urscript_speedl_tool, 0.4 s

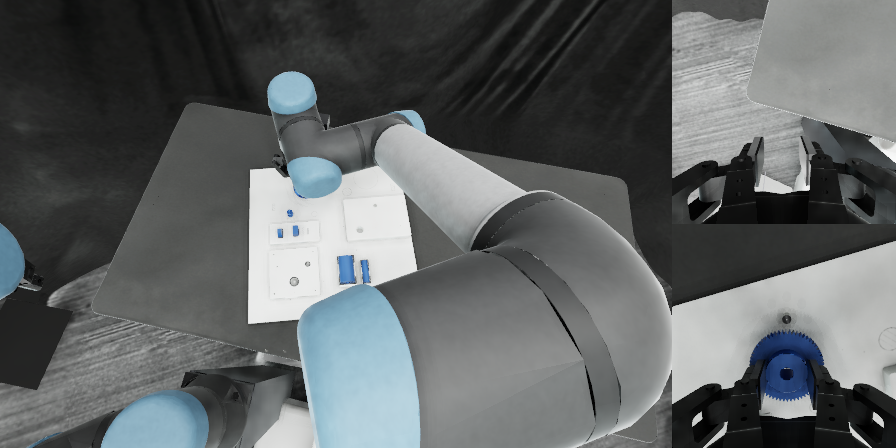R -73 702 390, -1 100 0, 98 1 -18, 31. L -468 490 105, 0 100 0, 100 0 9, 29. Camera 758, 0 93 37, 100 0 0

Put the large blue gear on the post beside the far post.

speedl(in_tool([0.000, 0.000, 0.008, 0.00, 0.00, 0.00]), a=5) # right
rq_move(254) # right
speedl(in_tool([0.000, 0.000, 0.000, 0.00, 0.00, 0.00]), a=5) # left
rq_move(168) # left
